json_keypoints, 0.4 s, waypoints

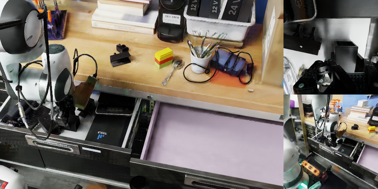R 479 62 229, 0 0 -100, -100 -7 0, 45. Camera -219 -437 1197, 67 21 -71, 30 -96 0
{"arm": {"points": [478.2, 61.8, 349.2, 511.3, 63.9, 229.3, 446.1, 59.4, 229.0]}}

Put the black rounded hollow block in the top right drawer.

{"arm": {"points": [477.0, 41.8, 444.3, 490.3, 42.6, 324.3, 464.2, 40.8, 324.3]}}
